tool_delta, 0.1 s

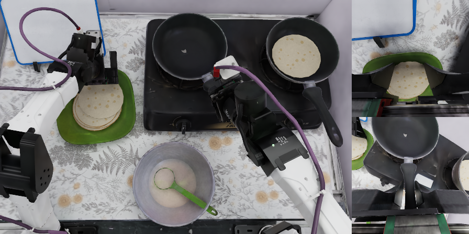R 141 651 235, -27 60 75, 89 -14 44, 30. L -225 817 357, 2 87 49, 100 -3 3, 92. Camera 852, 3 96 26, 100 -3 0

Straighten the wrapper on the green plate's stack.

R500500500500500500470 L501500500500500500500
